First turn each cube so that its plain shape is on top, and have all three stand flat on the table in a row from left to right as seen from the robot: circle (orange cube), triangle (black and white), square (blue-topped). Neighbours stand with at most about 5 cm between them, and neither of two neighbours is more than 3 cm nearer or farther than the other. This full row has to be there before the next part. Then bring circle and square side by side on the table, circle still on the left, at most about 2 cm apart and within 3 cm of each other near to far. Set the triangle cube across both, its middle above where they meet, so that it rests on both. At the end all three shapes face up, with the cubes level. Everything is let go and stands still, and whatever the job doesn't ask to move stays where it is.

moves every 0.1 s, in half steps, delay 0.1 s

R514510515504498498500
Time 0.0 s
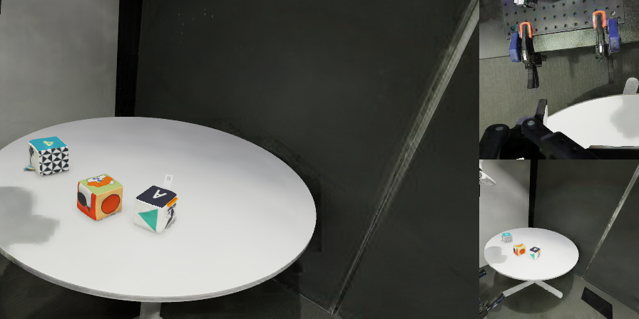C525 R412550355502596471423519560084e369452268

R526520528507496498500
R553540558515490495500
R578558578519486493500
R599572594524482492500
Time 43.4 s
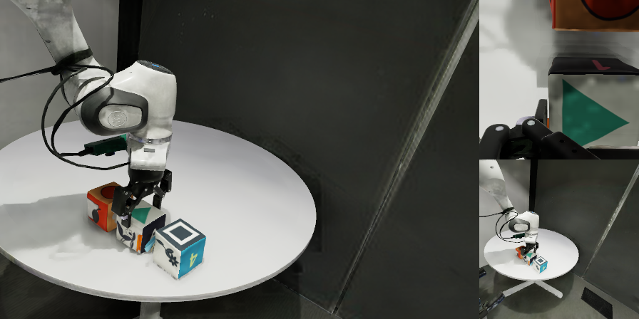C525 R467621401500600500552500585084e406473346

R504504501
hold
R500496500
R499496499
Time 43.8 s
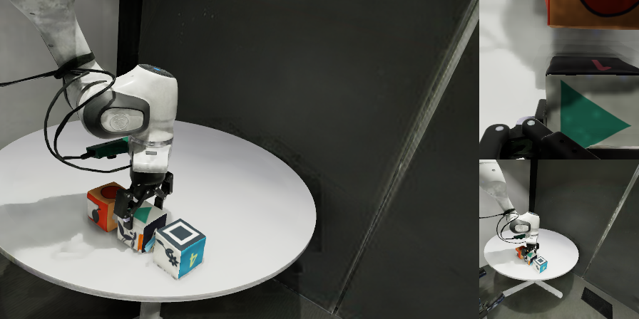C525 R468622401500600500552500586084e407474347

R497496497
R497496497
R497496497
R497496497
R497496497
R497496497
R497496497500500500460
R497496497500500500460
R497496497500500500460
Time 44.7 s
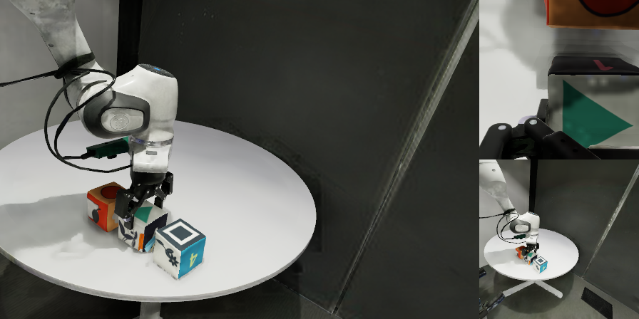C525 R468622402500600500552500586072e407474347

R497496497500500500460
R497498495500500500460
R498498496500500500460
R497498497500500500460
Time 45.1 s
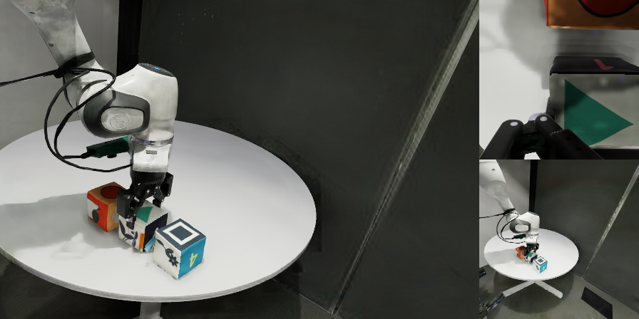C525 R468621401500600500552500586069e407474347

hold
hold
hold
hold
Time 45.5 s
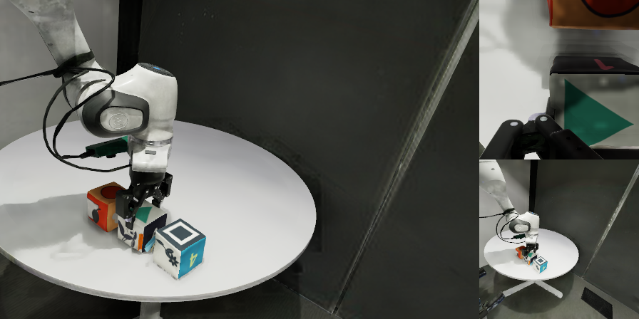C525 R467621401500600500552500585069e406474346

R508482512
R513466522
R539460564
R559462602
R573478622
R582502627493500502490
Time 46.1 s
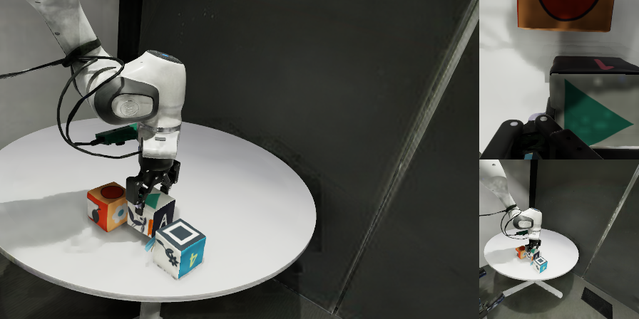C525 R472613412500600504551497586069e407475347

R576534601492500500490
R565558577490502499490
R544572547490502499490
R524572530490502502490
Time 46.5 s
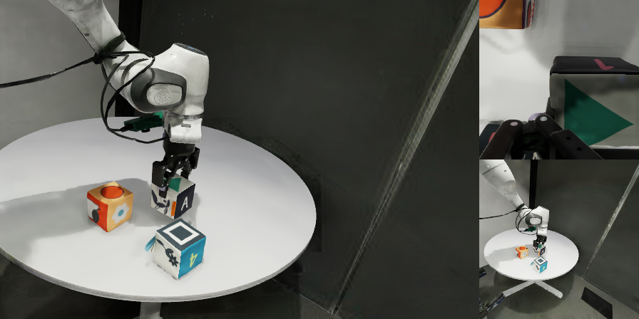C525 R481614425501600503550497586069e411482352

R512556516490502502490
R508538512493502502490
R505524510495502503490
R503518508495504503490
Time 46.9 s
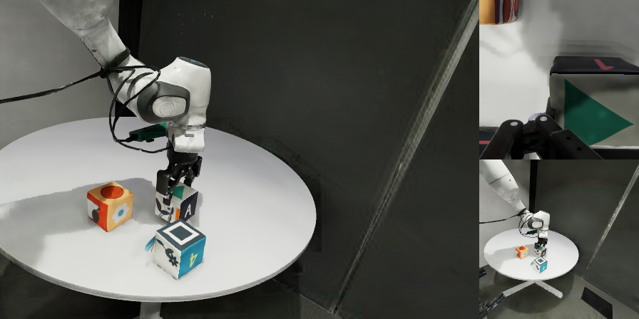C525 R482619426501600502550498587069e412488355

R503516505495504503490
R502518504495504503490
R504518504
R503514503
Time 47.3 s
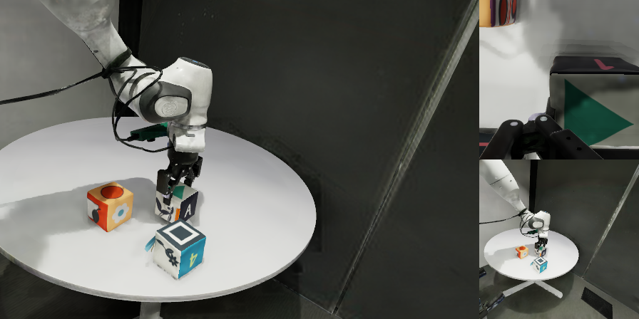C525 R482620427500600501551499586069e413489355

R503510503
hold
hold
R499496499
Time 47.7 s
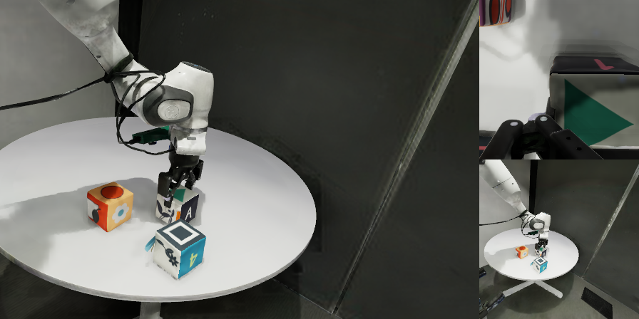C525 R483621427500600500551500586069e414491356

R497496497
R497496497
R497496497
R497496497
R497496497
R497496497
R497496497
R497496497500500500515
R497496497500500500515
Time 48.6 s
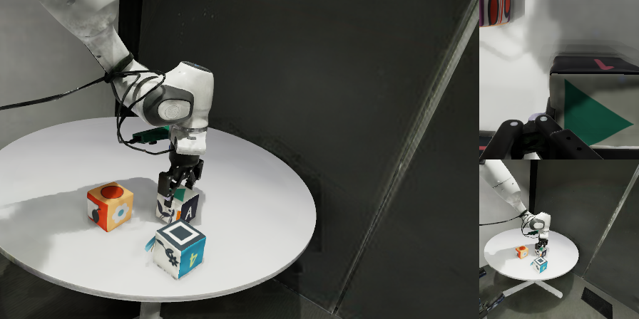C525 R483621427500600500551500586069e414491356

R497496497500500500515
R497496497500500500510
R497498497
R498498496
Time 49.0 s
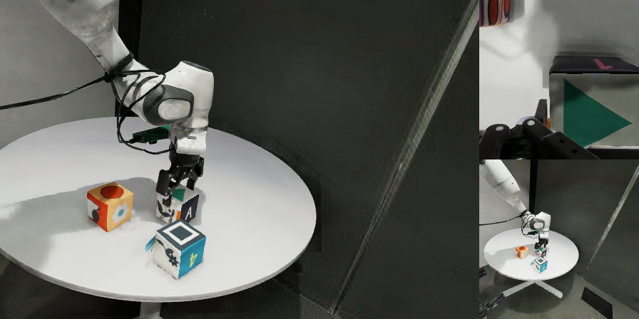C525 R483621427500600500551500586084e414491356

R498500496
hold
hold
hold
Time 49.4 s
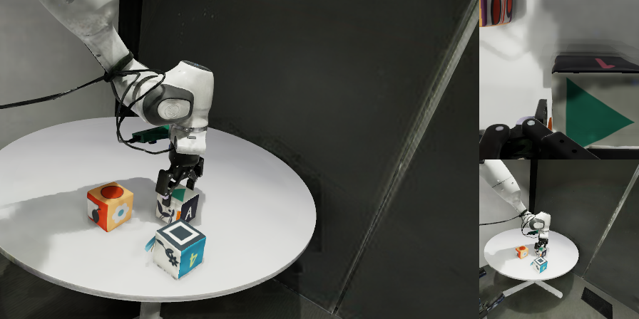C525 R483621427500600500551500586084e414490356

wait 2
R494472492
R488446484497500500500
R485412478
R483388474499498501500
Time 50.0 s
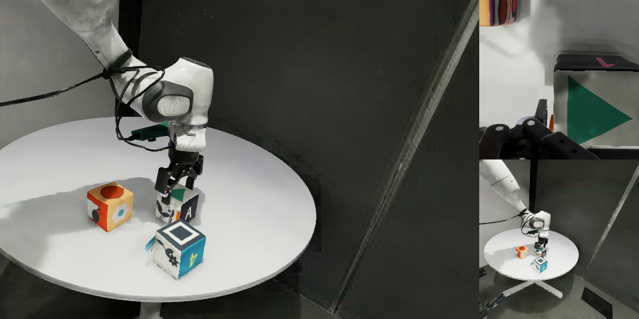C525 R482616426500600499551501586084e413486354

R503390452
R524402428503502500500
R536424385
R539442355
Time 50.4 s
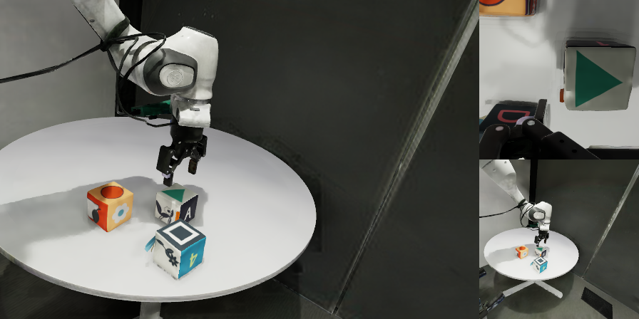C525 R485601418501600499552500586084e411476346

R535462338
R532472338
R524500371
R518522406
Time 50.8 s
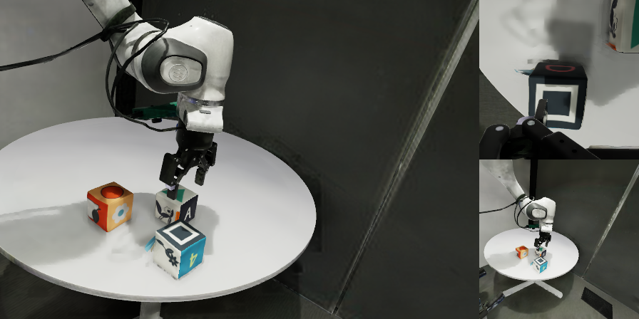C525 R490597394499600498553503585084e411467337

R513534450505498497500
R513538482504498496500
R514526505504498496500
R516516515505498497500
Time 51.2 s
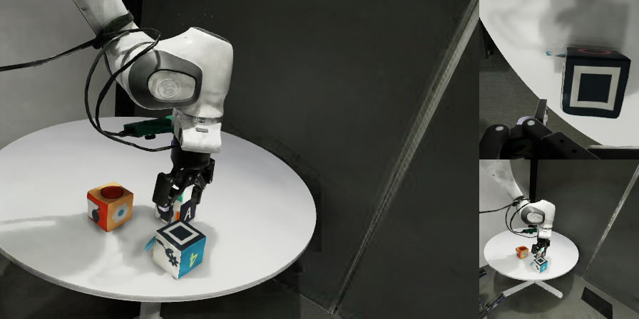C525 R488601386498600497552503585084e412465333

R524512516507498495500
R526510516507500495500
R526510513507500495500
R526510513505500497500
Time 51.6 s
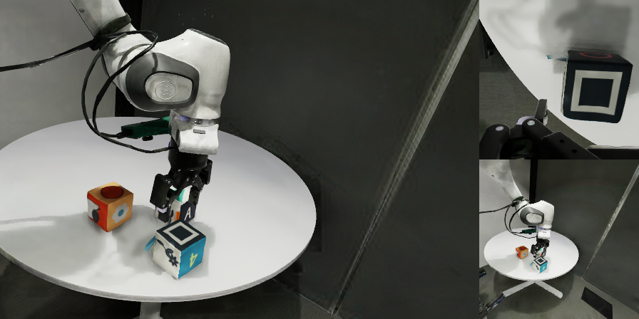C525 R488601386499600498552502585084e412465334

R523508510
R519506509
R513504509
R508502510
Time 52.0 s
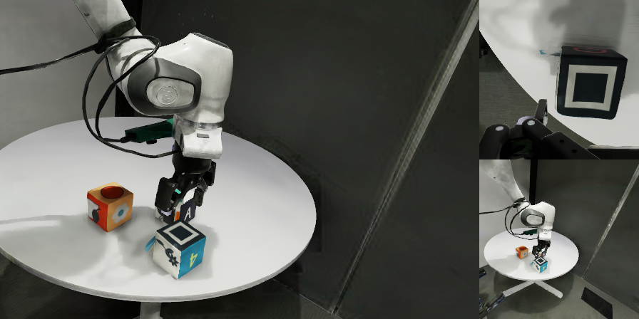C525 R491602387500600500552500585084e413466334

R502500507
hold
hold
R497498497
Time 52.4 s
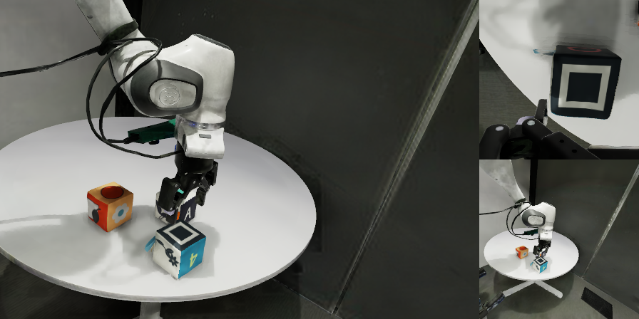C525 R491603388500600500552500586084e413467335

R497498497
R497498497
R497498497
R497498497
R497498497
R497498497
R501520499500506500500
R507542501499512499500
R508556500499512499500
R511566502500508497500
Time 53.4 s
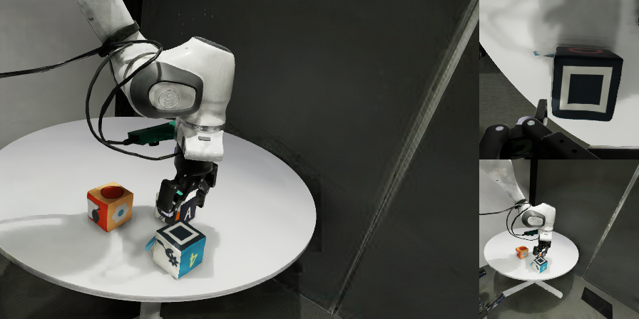C525 R491606387499600500554501584084e414468337

R513566506500506497500
R515564508
R515560508
R513558509
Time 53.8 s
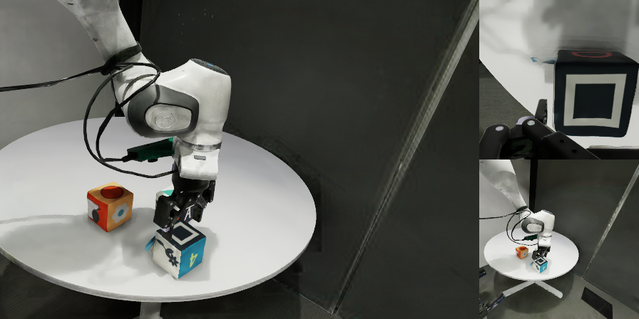C525 R491614387499600499557501582084e416472340

R507548504
R503540500
R503524500
R503514503
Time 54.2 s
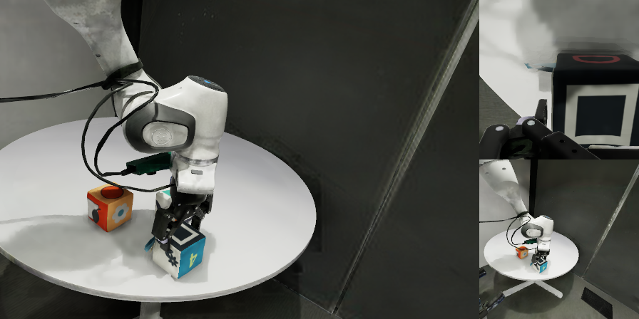C525 R491621387499600499557502582084e418476343

R504506504
R504504504
R506504503
R506504503
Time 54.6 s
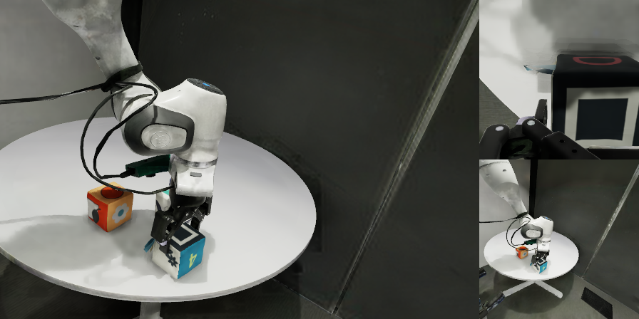C525 R491621387499600499557501582084e419476343

R504504501
R503504500
hold
hold
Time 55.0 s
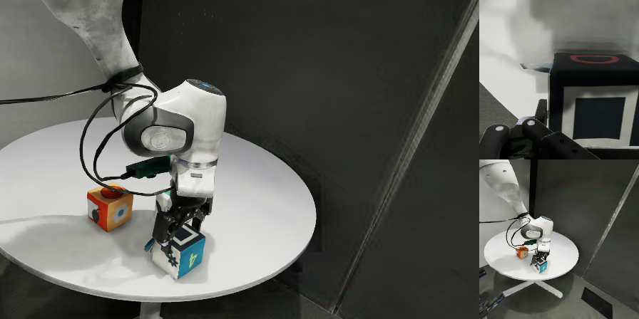C525 R492621387500600500556500583084e419476343

hold
hold
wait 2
R500498500500500500460
R500498500500500500460
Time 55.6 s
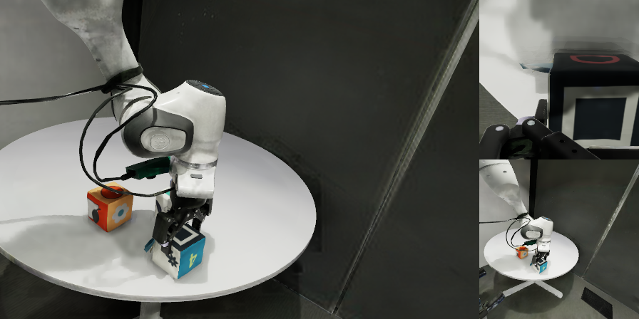C525 R492621387500600500556500583081e419476343

R500498500500500500460
R497500500500500500460
R497500500500500500460
R497500500500500500460
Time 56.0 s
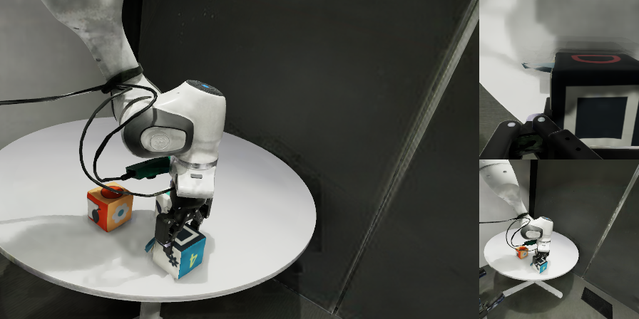C525 R492621387500600500556500583072e419476343

R497500500
R497500500
R497500500
R497500500
R488480508
R477462514
R431456541500496500490
R387452563499494501490
R361462571497494500490
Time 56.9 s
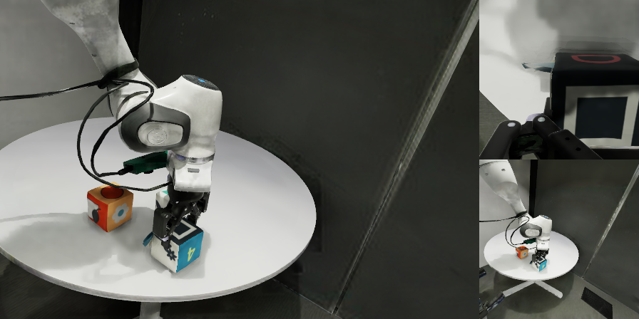C525 R486619393500600501554499584072e415475343

R352474569497494500490
R381492549
R417504530496498499490
R461514508
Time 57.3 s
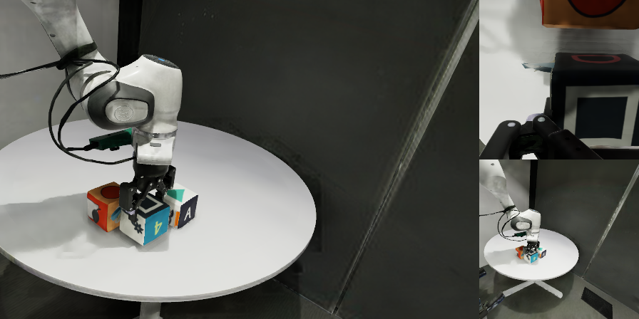C525 R465618404499600501550499586072e407472344

R490520496
R507516493
R511512494
R510508495
